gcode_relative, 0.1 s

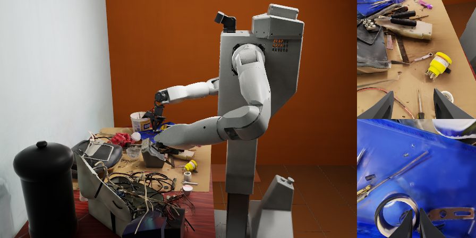R 550 -232 76, 17 30 -94, 88 -48 1, 8. L 349 269 175, -5 -82 -58, -100 6 1, 45. Camera 90 1793 901, 14 -93 -34, -99 -15 0

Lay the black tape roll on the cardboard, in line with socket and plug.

T1 G91 G1 X0.0 Y0.5 Z0.6 A0.0 B0.0 C0.0 S1.7
T2 G91 G1 X0.0 Y0.0 Z0.0 A0.0 B0.0 C0.0 S46.3
